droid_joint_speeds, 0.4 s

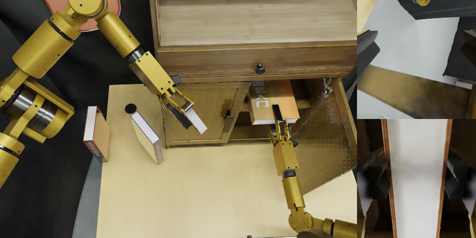R joints -103 56 41 -93 89 -68 32, 478 -360 373, 100 2 0, 0 0 -100, 37. L joints 0 96 -38 -38 -110 95 -16, 310 -57 607, -54 -60 -59, -52 -32 79, 79. Camera 6 -2 1251, 46 -2 -89, -4 -100 0

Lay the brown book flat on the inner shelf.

[0.00, 0.00, 0.00, 0.00, 0.00, 0.00, 0.01, 0.17, 0.00, 0.00, 0.00, 0.00, 0.00, 0.00, 0.00, 0.12]
